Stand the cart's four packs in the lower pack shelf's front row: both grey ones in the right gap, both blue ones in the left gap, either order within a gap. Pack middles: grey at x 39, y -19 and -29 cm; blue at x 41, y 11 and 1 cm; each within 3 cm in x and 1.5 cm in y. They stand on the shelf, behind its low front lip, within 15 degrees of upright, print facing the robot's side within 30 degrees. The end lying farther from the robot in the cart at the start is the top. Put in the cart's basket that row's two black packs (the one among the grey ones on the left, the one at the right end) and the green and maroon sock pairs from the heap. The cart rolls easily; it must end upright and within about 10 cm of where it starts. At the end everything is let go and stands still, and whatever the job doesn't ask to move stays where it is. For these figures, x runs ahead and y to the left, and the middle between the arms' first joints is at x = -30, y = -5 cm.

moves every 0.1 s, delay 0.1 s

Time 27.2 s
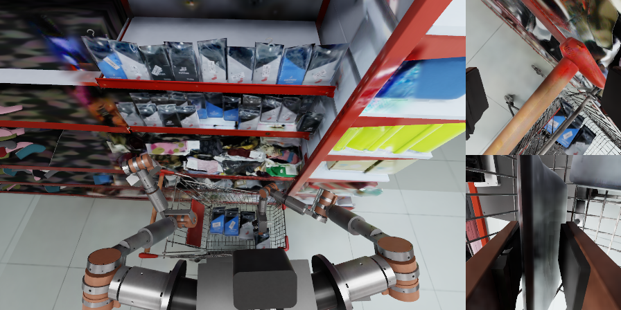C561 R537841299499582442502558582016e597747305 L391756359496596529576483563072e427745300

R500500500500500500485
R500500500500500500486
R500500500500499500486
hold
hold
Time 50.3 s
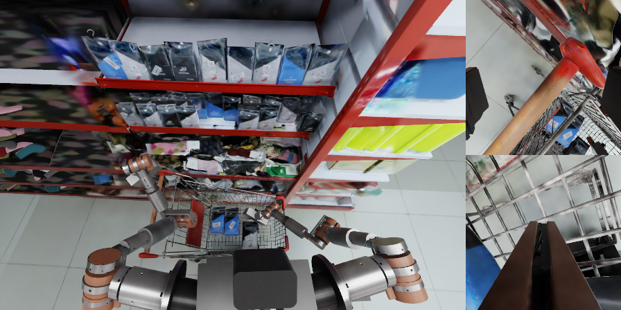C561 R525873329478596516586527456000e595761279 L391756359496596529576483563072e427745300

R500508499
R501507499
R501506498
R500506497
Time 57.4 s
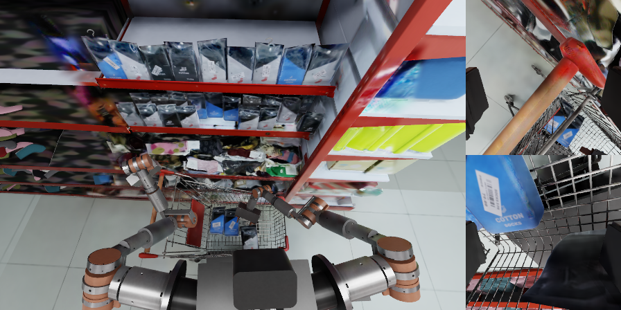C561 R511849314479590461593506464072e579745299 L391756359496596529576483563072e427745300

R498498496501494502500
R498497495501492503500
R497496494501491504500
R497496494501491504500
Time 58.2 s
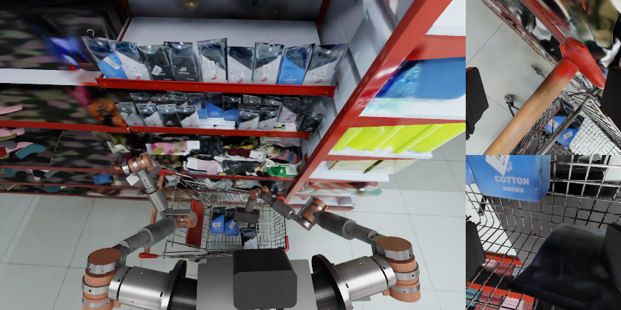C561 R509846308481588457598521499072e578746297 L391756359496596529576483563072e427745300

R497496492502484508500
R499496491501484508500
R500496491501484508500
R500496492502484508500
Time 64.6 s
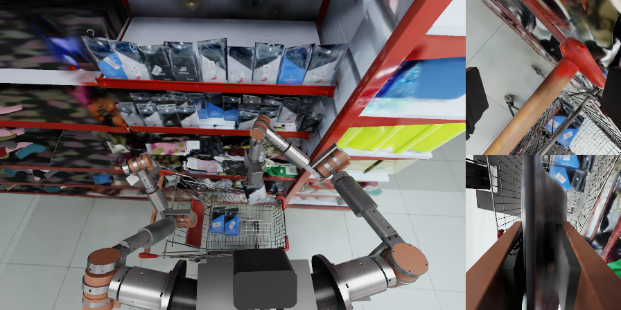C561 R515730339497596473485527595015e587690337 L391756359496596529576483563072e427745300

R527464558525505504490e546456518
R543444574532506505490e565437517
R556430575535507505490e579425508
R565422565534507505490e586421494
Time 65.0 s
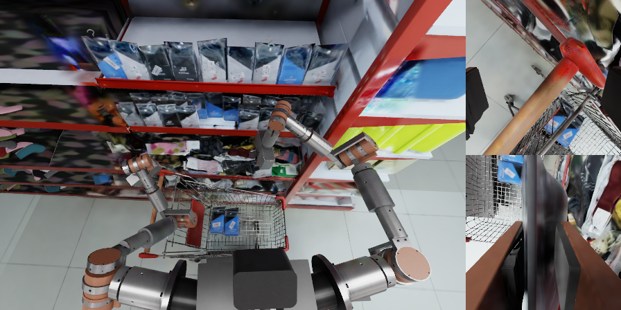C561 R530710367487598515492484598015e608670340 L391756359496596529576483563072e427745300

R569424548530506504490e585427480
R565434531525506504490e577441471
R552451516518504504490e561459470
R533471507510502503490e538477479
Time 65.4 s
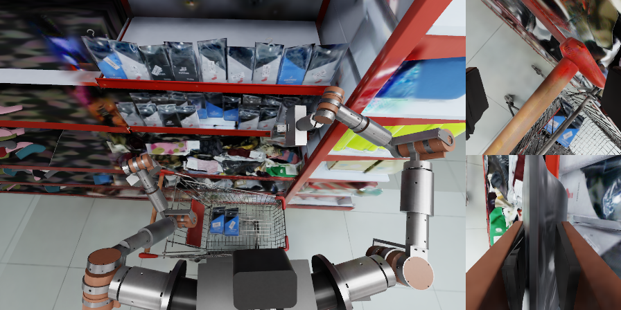C561 R552686382482586547501452588015e635647336 L391756359496596529576483563072e427745300

R514488502503501501490e515491491
R504498500
R500500500
hold
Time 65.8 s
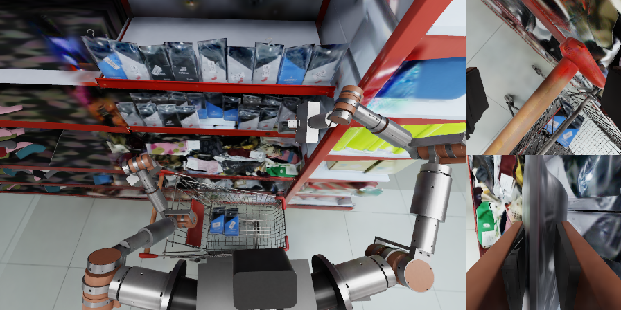C561 R558681383481583552503447585015e644642332 L391756359496596529576483563072e427745300

hold
R500502505500500500506
R500504511
R500504512
R500504512500500500506
R500505512
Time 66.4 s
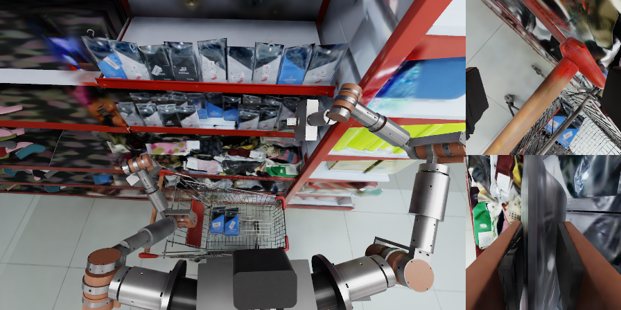C561 R557682387481583552503447585017e643643332 L391756359496596529576483563072e427745300

R500505512
R500505512
R501505512
R501503507
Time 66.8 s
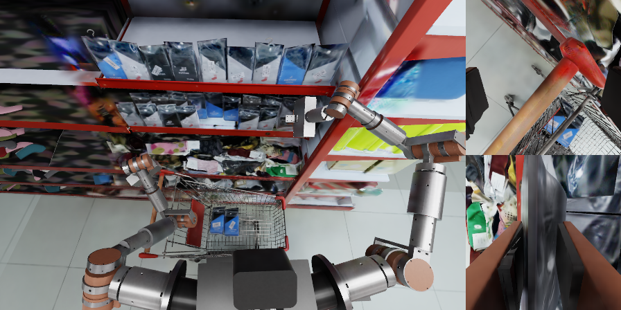C561 R557684392481583552503447585017e642645333 L391756359496596529576483563072e427745300

R500505504
R499507505
R500509504
R500509502
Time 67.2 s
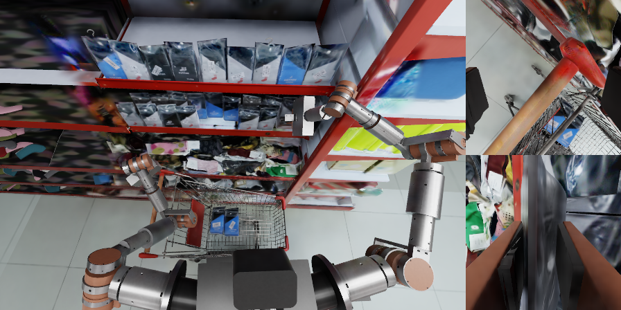C561 R557686394481583552503447585017e642646334 L391756359496596529576483563072e427745300

R500508502
R500507501
R501507500
R501507500
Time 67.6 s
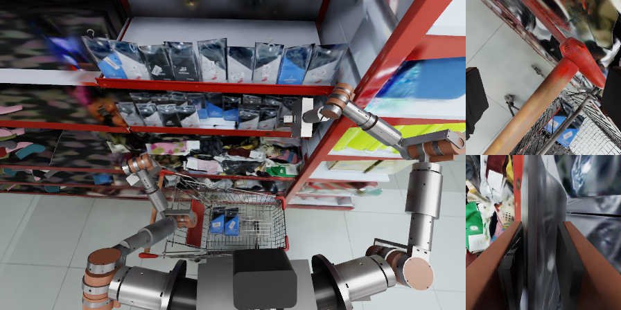C561 R557690395481583552502447585017e642648334 L391756359496596529576483563072e427745300

R500506501
R500505501
R500504500
R500504500
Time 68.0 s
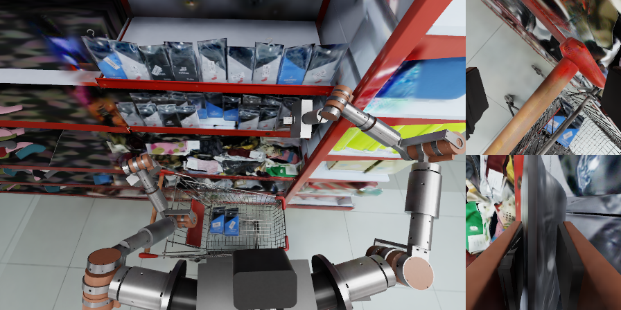C561 R557692395481583552503447585017e642649335 L391756359496596529576483563072e427745300

R500504501
R500504500
R500503500
R500502500
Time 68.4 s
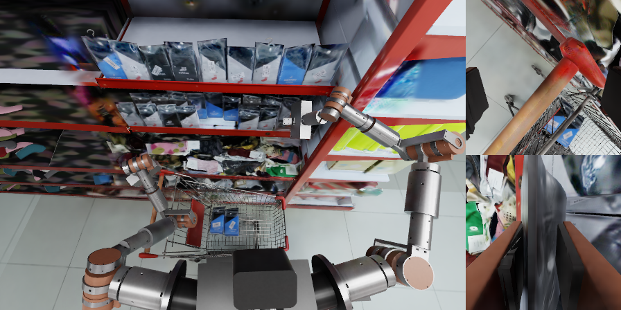C561 R557693395481583552502447585017e643650335 L391756359496596529576483563072e427745300

R500502500
R500502501
R500503501
R500503500
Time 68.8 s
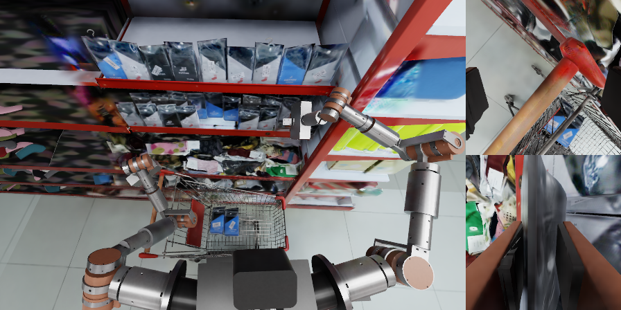C561 R557694395481583552502447585017e643650335 L391756359496596529576483563072e427745300

R500503500
R500503500
R500503500
R500502500
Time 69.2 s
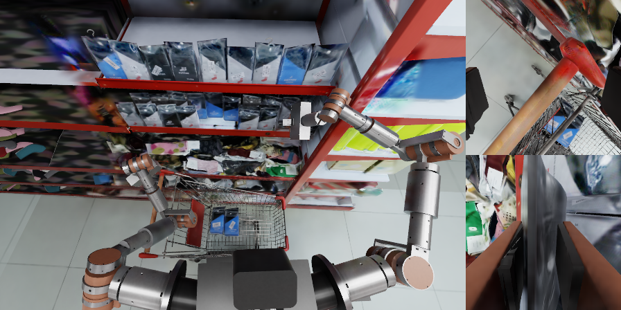C561 R557695395481583552502447585017e643651335 L391756359496596529576483563072e427745300

R500502500
R500503500
hold
hold
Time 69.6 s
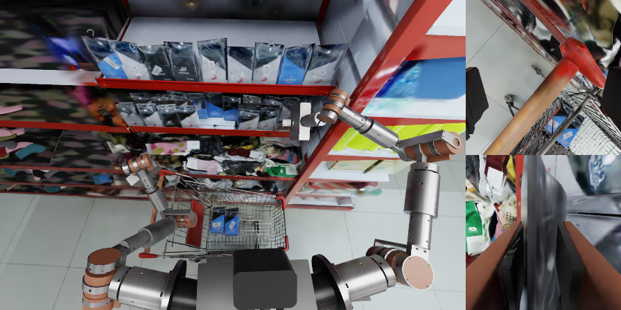C561 R557696395481583553502447585017e643651335 L391756359496596529576483563072e427745300

hold
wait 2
R500500502500500501514
R501500504500500500508
R501497508504500499509
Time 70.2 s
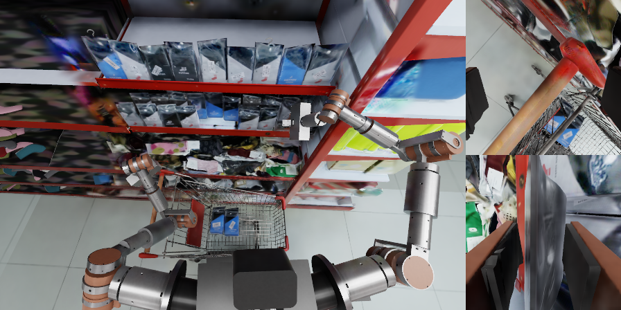C561 R557696396481583552503447585027e643651335 L391756359496596529576483563072e427745300

R501494512508500500508
R501493512512500499511
R502493511514500499508
R501494511514500499509
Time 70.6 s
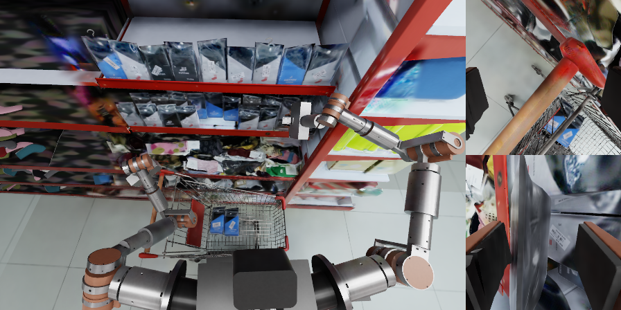C561 R557693401481574565503434575042e645651335 L391756359496596529576483563072e427745300

R502495512514500499507
R501496512512500499500
R501497512510500499500
R501497513509500499500
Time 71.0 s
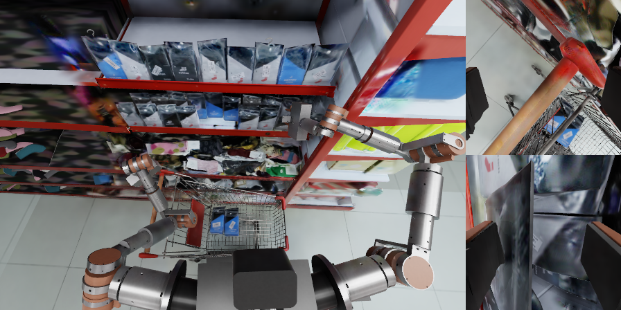C561 R557691407482560578503421562049e646652334 L391756359496596529576483563072e427745300

R501498513509500499500
R501498513509500499506
R501498512508499499506
R501499512507500499500
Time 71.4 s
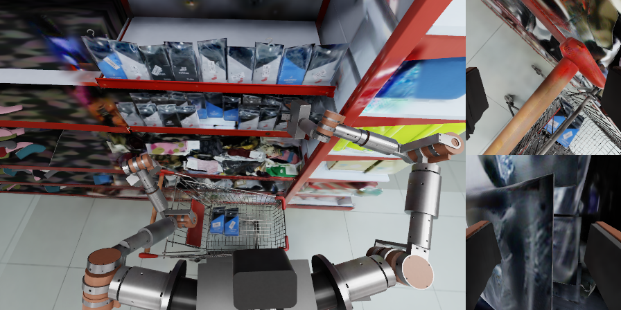C561 R557690412482550585502414551055e647654334 L391756359496596529576483563072e427745300

R502499513506500499500
R501499512505500499500
R501499510505500499500
R500499501
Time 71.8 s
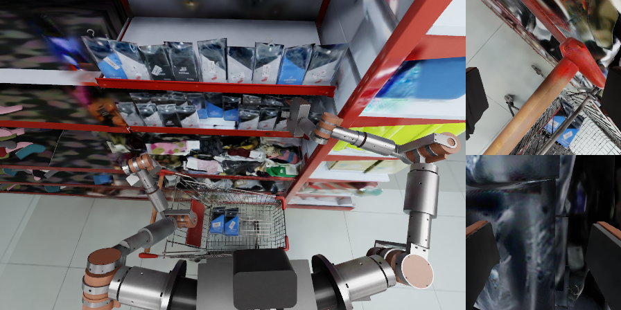C561 R558689417482542589501410543055e647655335 L391756359496596529576483563072e427745300

R500498493
R499497492499500500500
R499497493
R499497494
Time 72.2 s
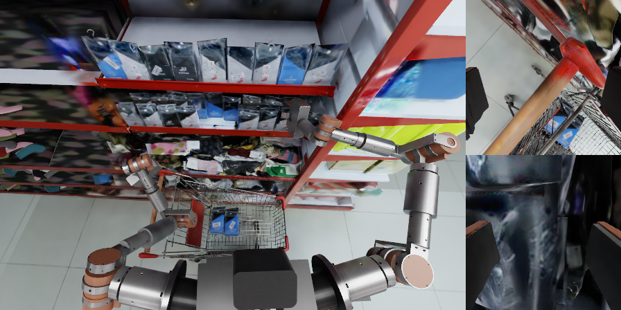C561 R558689414483543589501410544055e647655335 L391756359496596529576483563072e427745300

R500498494
R500498495
R500498495
R499498495499500500500
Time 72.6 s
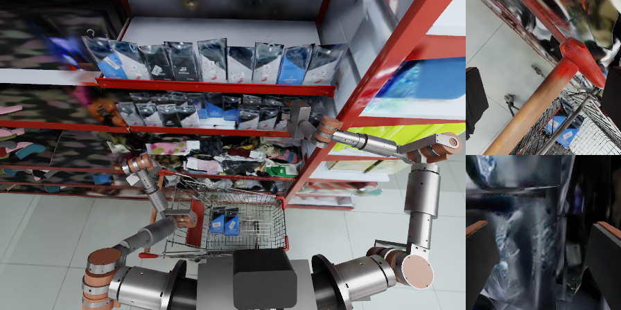C561 R558688412482543589501410544055e647654334 L391756359496596529576483563072e427745300

R499498496
R500497496
R500498496
R499499497
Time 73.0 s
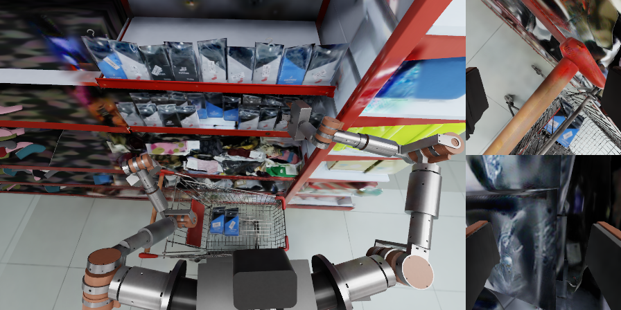C561 R558687410482544588501410545055e647653334 L391756359496596529576483563072e427745300

R500499498
R500499498
R500499498
R500499498
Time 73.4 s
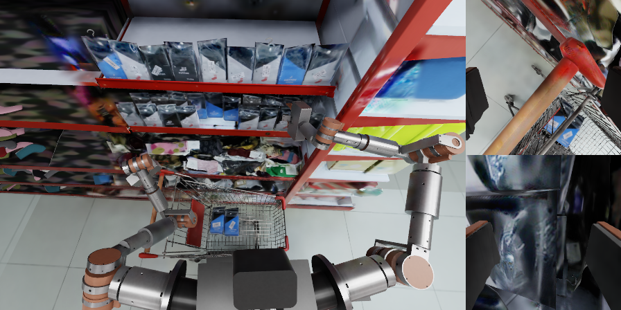C561 R558687409482544588501410545055e647653334 L391756359496596529576483563072e427745300

R500499498499500500500
R500499498
R500498498
R500498498
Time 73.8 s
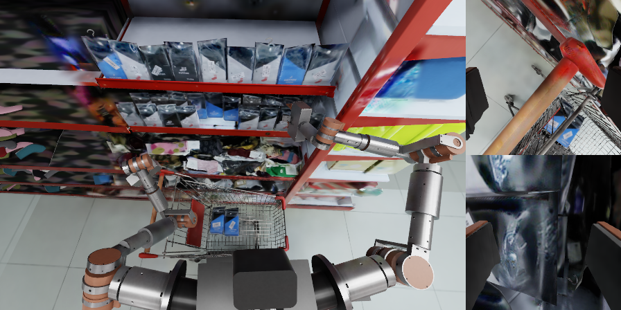C561 R558687408483545588501411545055e647652334 L391756359496596529576483563072e427745300

R499499498
R500499498
R500499498
R500499498
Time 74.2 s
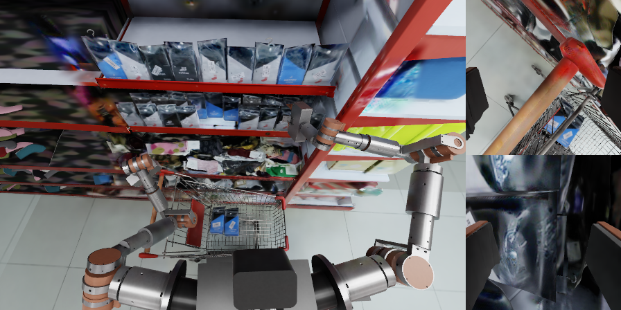C561 R558686408483545588501411545055e647652334 L391756359496596529576483563072e427745300

hold
hold
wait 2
R505501498499501502500e504500498
R518505492497505507500e513500494
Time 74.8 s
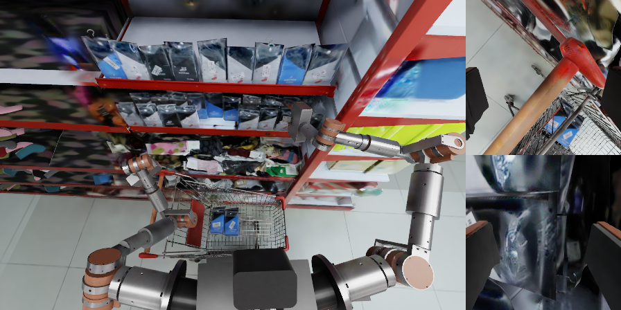C561 R558686407482545588502411546055e648652333 L391756359496596529576483563072e427745300

R532510487495510512500e523500489
R538512484494512513500e526500486
R536511484495512512500e524500486
R524507488497508508500e517500490
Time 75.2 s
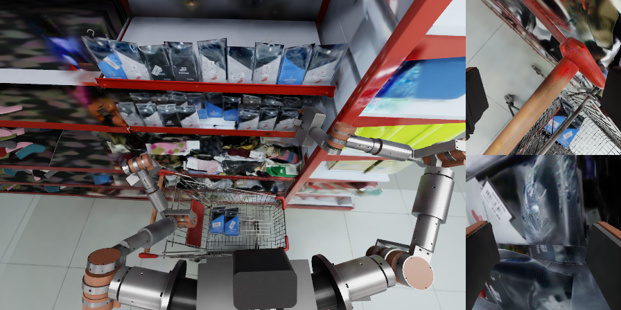C561 R572691401488550586526418551055e657652329 L391756359496596529576483563072e427745300

R510503495499503503500e507500496
R502501499
hold
hold
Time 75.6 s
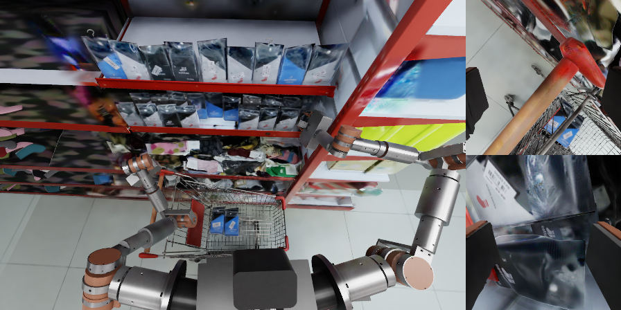C561 R575692400489550586530419551055e659651328 L391756359496596529576483563072e427745300

hold
R504502502498501496500e497496501
R514505504494503487500e487486503
R523503504490506478500e476475505
R527497501488507474500e469469504
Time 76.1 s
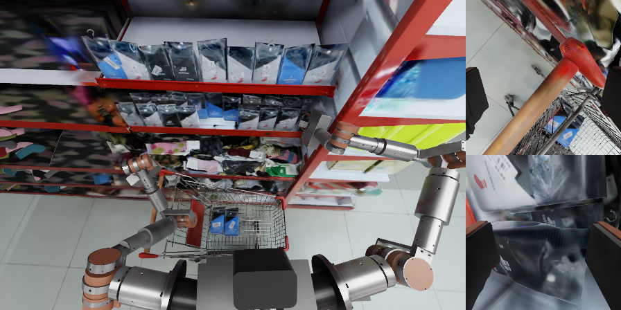C561 R580694401500556583520419555055e656648328 L391756359496596529576483563072e427745300

R524492498489506477500e471470502
R516491497492504485500e480479500
R505494499497502494500e491491500
R500498500
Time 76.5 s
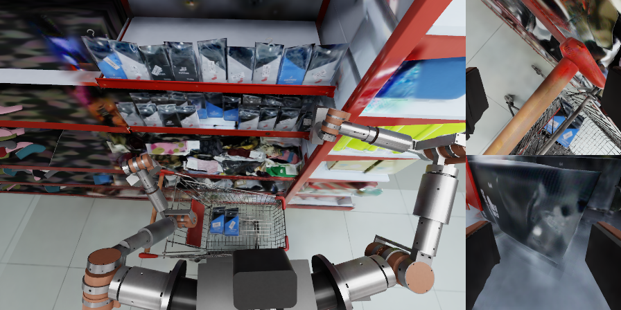C561 R589691400523563574502424565055e647638329 L391756359496596529576483563072e427745300

hold
hold
hold
R500500500500500500518
R500500500500500500518
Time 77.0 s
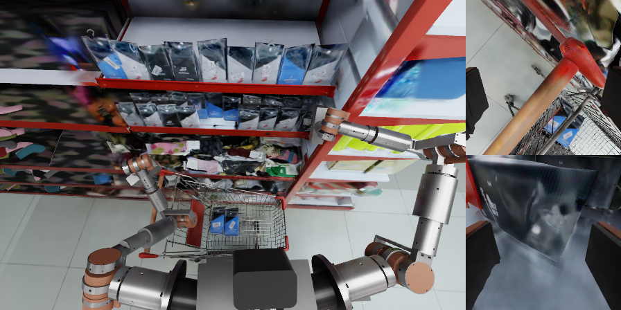C561 R589691400523563574502424565068e646638329 L391756359496596529576483563072e427745300

R500502506500500500505
R501504511
R501505512499500500500
R501505512
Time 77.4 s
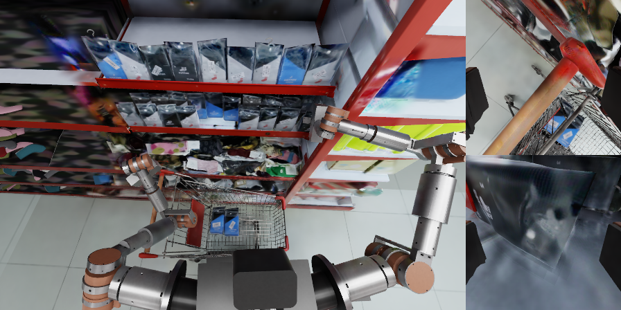C561 R589692404523564574502424565073e646639330 L391756359496596529576483563072e427745300

R501507512498500500500
R501508511
R501509510497500500500
R501510510497500500500
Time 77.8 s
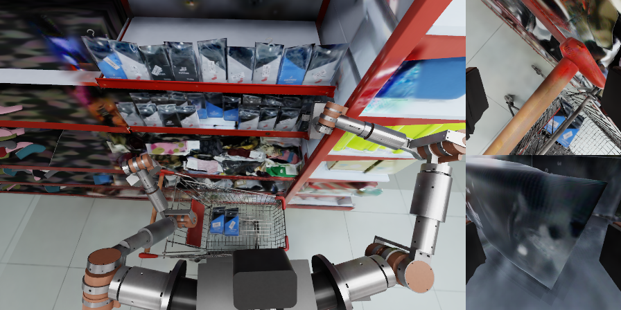C561 R589695409524566572502426567073e645641331 L391756359496596529576483563072e427745300

R501509508497500500500
R500509506496500500500
R499506497495500501493
R499503489494500501493
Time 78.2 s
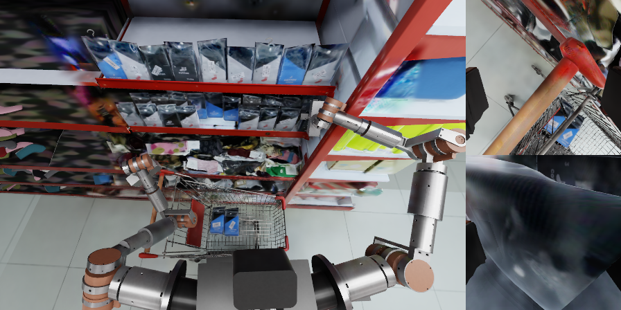C561 R589699410523570568502430571069e644643332 L391756359496596529576483563072e427745300

R498501487494500500491
R499501486494500500493
R499501486495500501491
R499501487495500501493
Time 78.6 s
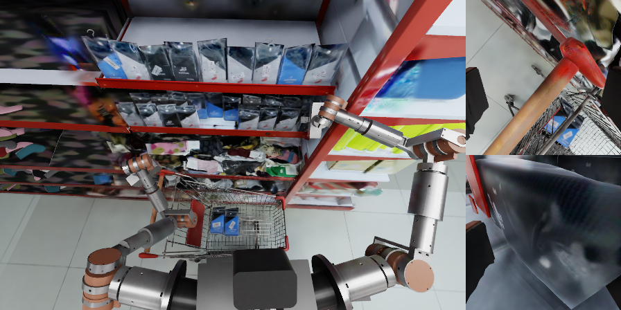C561 R589700405523576561503437577058e644642332 L391756359496596529576483563072e427745300

R499501487494500500485
R499501486494500500487
R498501486495500501480
R499501486495500501484
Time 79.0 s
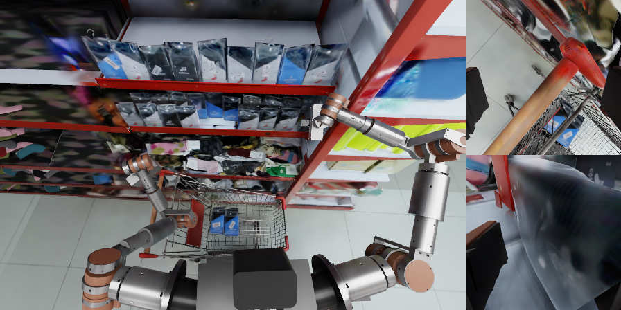C561 R588700399523581555503443582035e644642331 L391756359496596529576483563072e427745300

R500501493497500500466
R500500499499500500470
R499500500500500500488
R499500500500500500488
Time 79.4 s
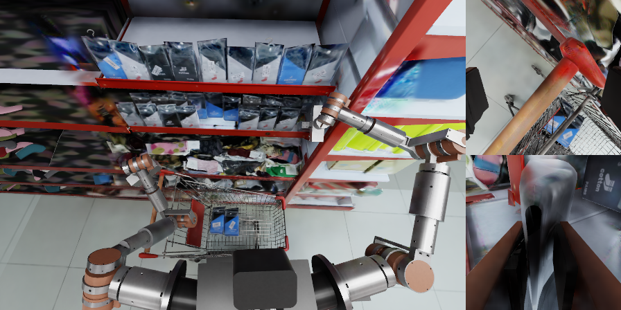C561 R589701397523582552503446584014e644641331 L391756359496596529576483563072e427745300

R500500500500499500488
R500495497
R500490494
R499488494
R499487494
R499488494
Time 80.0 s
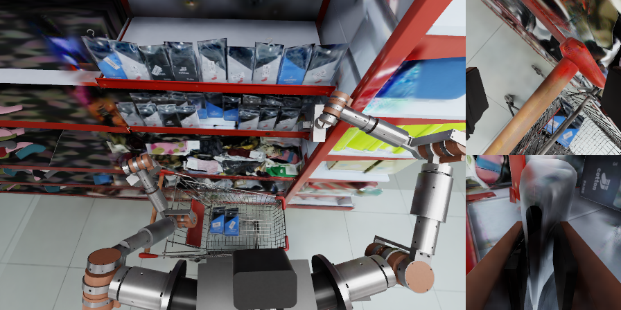C561 R588696394523582552503446584014e644639330 L391756359496596529576483563072e427745300

R499488494
R499488494
R499488493
R499488493
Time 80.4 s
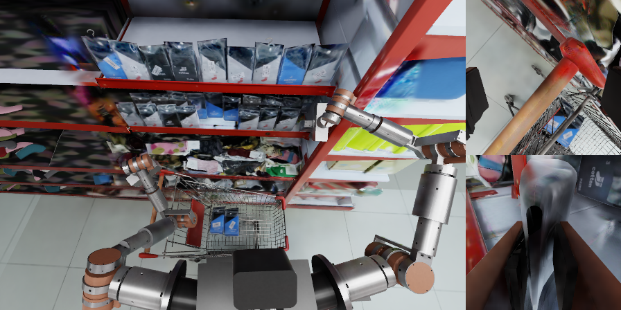C561 R588691391523582552503446584014e645637329 L391756359496596529576483563072e427745300

R499488494
R499489493
R499491491
R499494491499500500490
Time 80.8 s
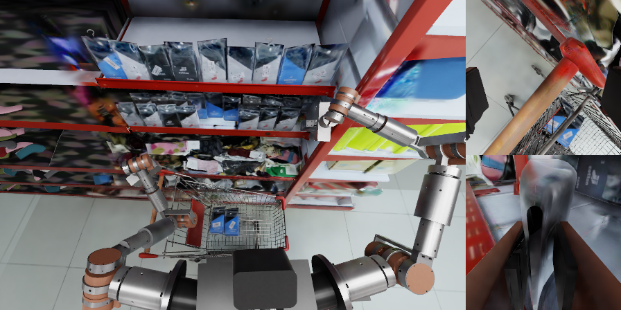C561 R588687388523582552502446584014e645635328 L391756359496596529576483563072e427745300

R499497492
R499498493
R500498495
R499498495
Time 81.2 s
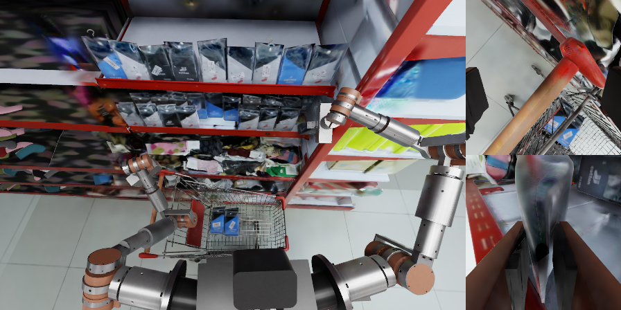C561 R588686386523583552502447584013e645634327 L391756359496596529576483563072e427745300

R499498495499501501490
R500498495
R500498496
R499499496
